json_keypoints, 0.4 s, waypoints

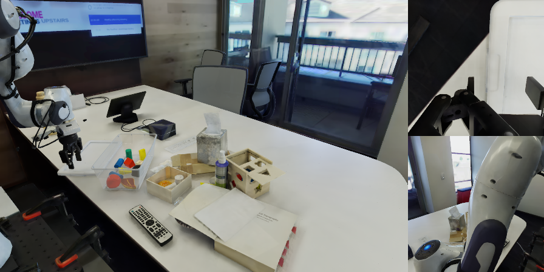R 406 457 60, -1 0 -100, 79 61 0, 65. Camera 41 -599 649, 69 58 -43, 64 -77 -1
{"arm": {"points": [407.3, 457.2, 180.1, 373.1, 431.4, 60.3, 439.8, 483.4, 59.9]}}

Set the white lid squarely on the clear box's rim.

{"arm": {"points": [408.4, 456.1, 139.1, 380.6, 435.4, 19.3, 434.2, 477.2, 18.9]}}
